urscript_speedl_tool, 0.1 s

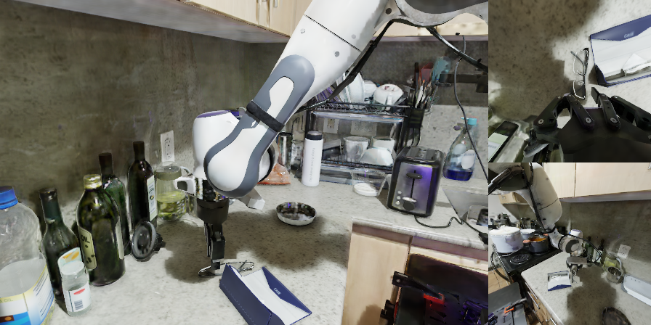R -64 445 611, 0 100 0, 27 0 -96, 47. Camera 486, 1 32 95, 100 -2 0

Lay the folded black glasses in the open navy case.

speedl(in_tool([0.000, -0.002, 0.040, 0.00, 0.00, 0.00]), a=5)
rq_move(117)
